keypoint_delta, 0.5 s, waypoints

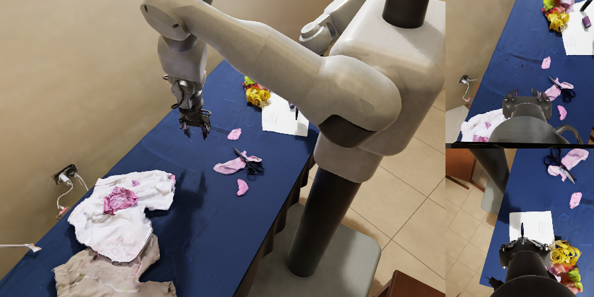R 288 886 978, -1 100 1, -98 -1 21, 6. L -88 841 789, 2 98 18, 98 1 -18, 53. Camera 935, 0 75 66, 100 0 0

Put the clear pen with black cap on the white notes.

R513530505497500501509501499 L599520573522495481536497539
